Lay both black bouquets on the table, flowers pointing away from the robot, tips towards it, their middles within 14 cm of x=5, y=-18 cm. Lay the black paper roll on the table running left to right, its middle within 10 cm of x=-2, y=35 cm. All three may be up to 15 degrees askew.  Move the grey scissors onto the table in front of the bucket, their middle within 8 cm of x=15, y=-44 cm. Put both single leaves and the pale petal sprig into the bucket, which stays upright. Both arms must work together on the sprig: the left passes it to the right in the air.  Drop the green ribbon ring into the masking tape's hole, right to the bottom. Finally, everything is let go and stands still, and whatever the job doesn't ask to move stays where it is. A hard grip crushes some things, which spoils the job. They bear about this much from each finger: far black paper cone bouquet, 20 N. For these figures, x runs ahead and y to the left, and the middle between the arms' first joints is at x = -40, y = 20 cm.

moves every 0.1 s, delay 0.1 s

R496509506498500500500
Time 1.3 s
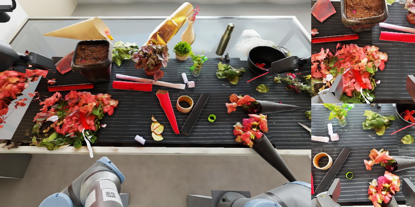C560 R595591327502588547600500497088 L414589330503588548600497499088

R486535519494499501500
R473573535488499501500
R463610541483499501500
R459636535479499501500
R461649518478500501500
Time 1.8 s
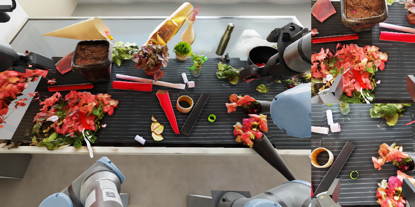C560 R587612337501593536600500498088 L414589330503588548600497499088

R468647499478500501500
R477632483480501500500
R486603476483500500500
R493565479489501499500
R497529489495500500500
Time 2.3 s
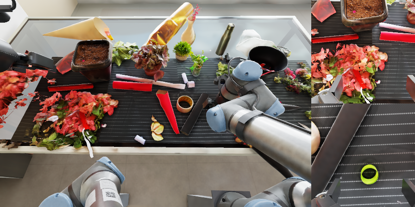C560 R574677336500600503600500498088 L414589330503588548600497499088

R499507497
hold
hold
hold
R501505500500500500465
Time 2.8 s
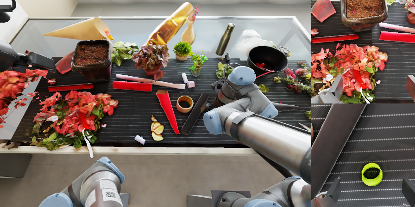C560 R573681334500600500600500498088 L414589330503588548600497499088

R502510500500500500465
R502514501500500499465
R502514500500500499481
R501513500
R501513500
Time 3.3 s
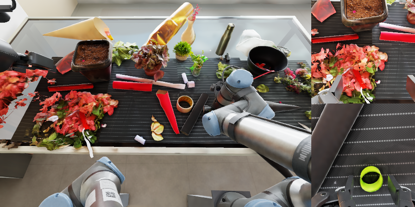C560 R574685334501600500600499498053 L414589330503588548600497499088

R501508501500500500470
R501504500500500500471
R500500500500500500471
R500500500500500500487
R500492500500500500489
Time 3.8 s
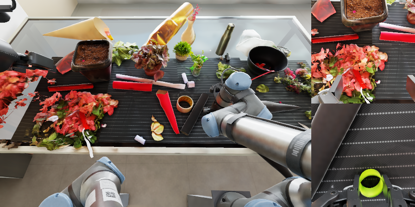C560 R574688334501600500600499498035 L414589330503588548600497499088

R500483500500500500489
R492470504500500500489
R485463508
R474459514
R470459517
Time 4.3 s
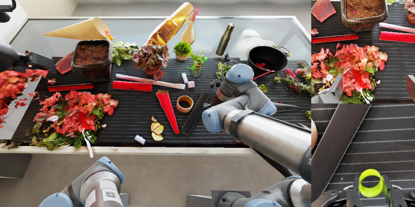C560 R571678336501600500600499498035 L414589330503588548600497499088

R468462518
R470465517
R476473513
R482479510
R491490505
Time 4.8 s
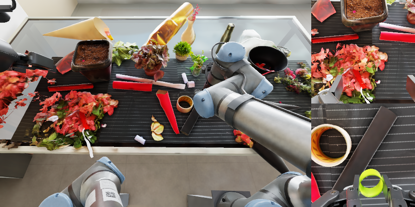C560 R559663343501600500600499498035 L414589330503588548600497499088

R496495502
hold
hold
R488507508
R462523523
R437540536
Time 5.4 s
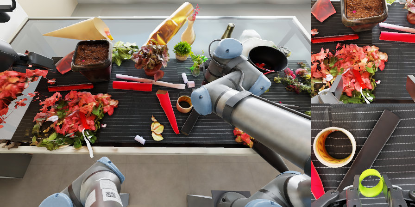C560 R555662345501600500600499498035 L414589330503588548600497499088

R440540531
R467523516
R491506504
hold
hold
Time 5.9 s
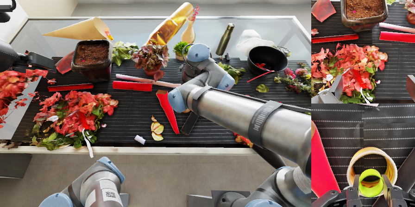C560 R538674354501600500600499498035 L414589330503588548600497499088

hold
R501504500501500501490
R502508500
R503512500
R502513500
R502515499
R501515499
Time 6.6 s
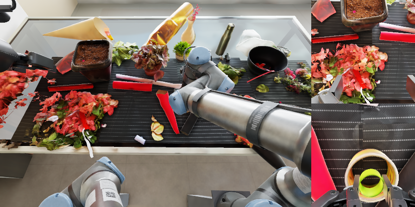C560 R539676354500600501600500498035 L414589330503588548600497499088

R501515499
R500514500
R501509499
R501505499
R501502499500500500514
